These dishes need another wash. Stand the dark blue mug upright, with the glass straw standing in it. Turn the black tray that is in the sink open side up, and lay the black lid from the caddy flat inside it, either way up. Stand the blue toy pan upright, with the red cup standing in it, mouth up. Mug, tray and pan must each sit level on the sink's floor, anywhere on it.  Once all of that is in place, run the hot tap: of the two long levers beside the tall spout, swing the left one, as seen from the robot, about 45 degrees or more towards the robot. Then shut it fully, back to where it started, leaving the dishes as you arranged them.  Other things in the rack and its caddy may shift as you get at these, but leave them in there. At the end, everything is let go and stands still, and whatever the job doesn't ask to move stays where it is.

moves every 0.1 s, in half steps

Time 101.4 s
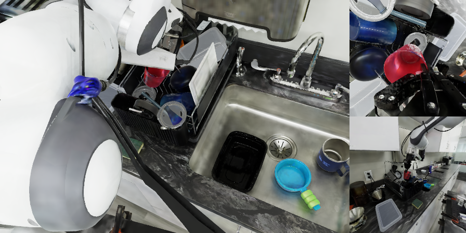C556 R453660406473595518405471509005e448558283

R498490480
R497490484
R498492489
R499498491
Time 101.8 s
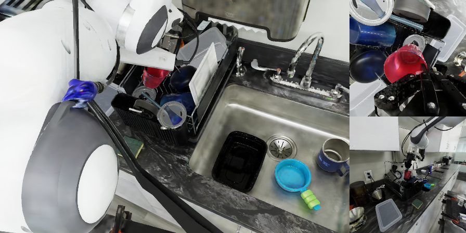C556 R452658405472594518405470510005e447557282

R500502494
R501504496
hold
hold
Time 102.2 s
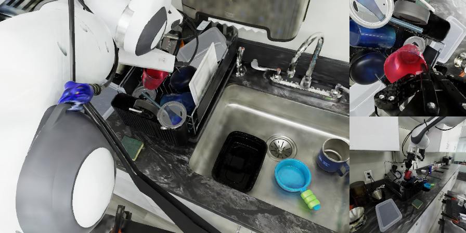C556 R452659404472594517405470510005e447557281

R501500504
R501500504
R501500504
R501500504
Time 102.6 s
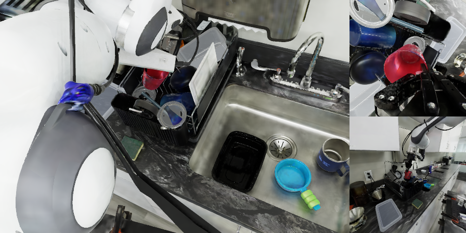C556 R452658404472594518405470509005e447557281

R501500504
R501500504
R501500504
R501500504
R501500504
R501500504
R501500504
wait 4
R504492495501500498495
R511484487499502497495
R526462469500504494495
R539442448499506491495
R558420416496510488495
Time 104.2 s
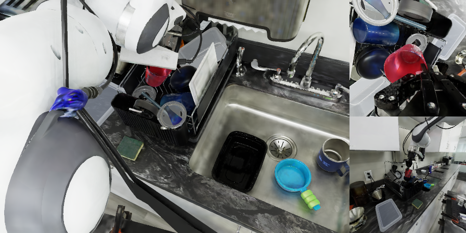C556 R456654403474595520405472510005e445556278

R572408389492512487495
R593418371489516483495
R607434361487520483495
R621470362484524484495
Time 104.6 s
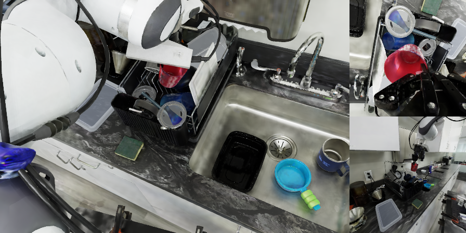C556 R470641389481596520404478518005e440554267

R631498365481528487495
R639528372480530489495
R643544378478532490495
R643560391480530491495
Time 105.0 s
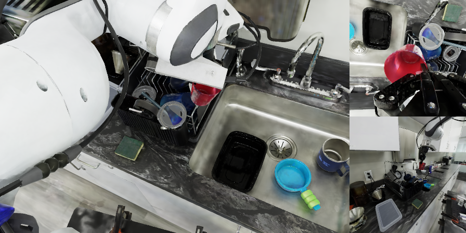C556 R490643374488598516406483530005e438553262

R641568403480530491495
R640586425482528490495
R642602445485528488495
R639620465486526487495
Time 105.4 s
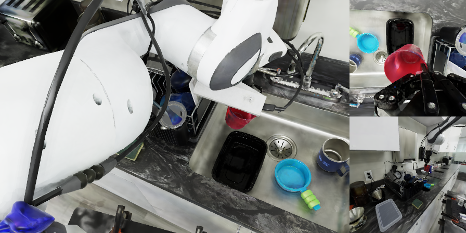C556 R514655360494599510411491545005e445554265

R637632477486524487495
R636640485487524487495
R637640490487522487495
R638640492487522487495
